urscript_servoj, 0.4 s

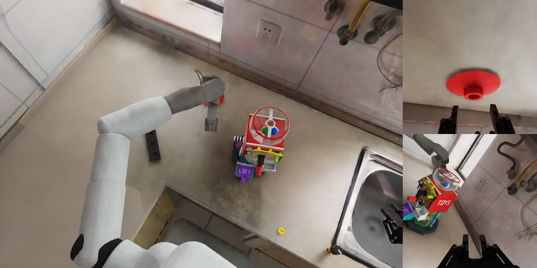R joints 125 105 -123 -97 59 -29 58, 411 -339 326, 56 83 -8, 71 -42 56, 16. L joints -88 28 104 -56 36 -24 -57, 658 276 65, 45 22 -86, -43 90 0, 50. Camera 99 26 1024, 36 19 -91, 47 -88 0
servoj([2.1787, 1.8310, -2.1421, -1.6877, 1.0226, -0.4991, 1.0070]) # right
rq_move(195) # right
servoj([-1.5347, 0.4962, 1.8081, -0.9727, 0.6272, -0.4255, -0.9879]) # left
rq_move(74) # left

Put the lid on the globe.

servoj([-1.4759, 0.4207, 1.8318, -0.7968, 0.6715, -0.4750, -0.8718]) # left
rq_move(72) # left
